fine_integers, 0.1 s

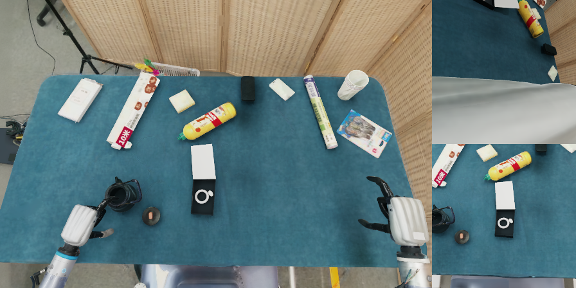R 351 -411 205, 44 62 -65, 85 -4 53, 104, tips -30 70 130, -37 163 128, -35 80 77, -48 80 63, -63 76 56. L 303 300 59, 24 -70 -67, 85 -18 50, 95, tips 18 75 128, 31 159 132, 34 76 83, 44 79 65, 61 78 58. Camera 230 -26 861, 37 2 -93, 4 -100 0
35095,-41072,20490,-18067,-21170,-12840,10400,-2970,7010,13003,-3664,16288,12822,-3514,7978,7698,-4758,8013,6293,-6327,7639,5625,30299,30011,5916,19332,12777,-2566,9546,1844,7454,12833,3081,15876,13161,3437,7644,8313,4395,7925,6538,6077,7760,5814

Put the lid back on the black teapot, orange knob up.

35095,-41072,20490,-18067,-21170,-12840,10400,-2971,7009,13003,-3664,16288,12822,-3514,7978,7698,-4758,8013,6293,-6325,7639,5622,30155,29347,6098,21996,11468,-2039,10182,1841,7482,12820,3085,15848,13168,3433,7643,8304,4395,7925,6538,6077,7760,5814
